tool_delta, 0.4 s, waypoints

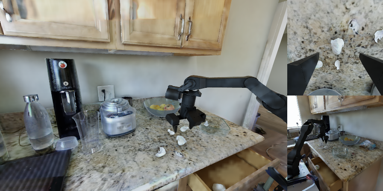R 205 325 504, 0 100 9, -95 3 -31, 86. Camera 422, 0 29 96, 100 -2 0

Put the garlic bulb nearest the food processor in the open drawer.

R498499575500500491488
